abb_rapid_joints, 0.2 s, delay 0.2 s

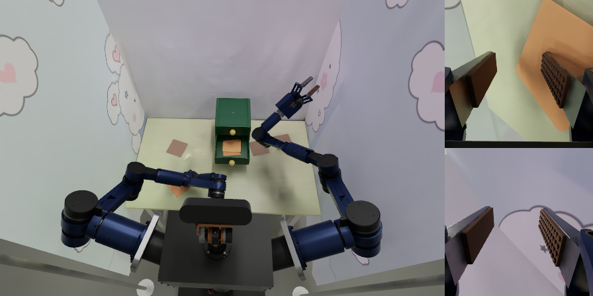R joints 161 -87 36 -25 -114 -13, 654 -382 475, 45 -69 57, -20 -70 -69, 46. L joints 26 101 -61 -51 113 -72, 371 257 33, 22 74 -64, -18 -61 -77, 44. Camera -187 -29 1282, 52 3 -85, 4 -100 -1
T_ROB_R: MoveAbsJ [160.9,-86.7,35.9,-25.2,-113.5,-13.5], vmax, fine, tool0;
T_ROB_R: g_MoveTo 45.8;
T_ROB_L: MoveAbsJ [25.6,101.0,-61.2,-50.8,113.1,-72.1], vmax, fine, tool0;
T_ROB_L: g_MoveTo 44.5;

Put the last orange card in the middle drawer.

T_ROB_R: MoveAbsJ [161.0,-86.8,36.0,-25.2,-113.4,-13.4], vmax, fine, tool0;
T_ROB_R: g_MoveTo 45.2;
T_ROB_L: MoveAbsJ [26.2,99.6,-63.9,-53.1,114.6,-76.0], vmax, fine, tool0;
T_ROB_L: g_MoveTo 45.1;
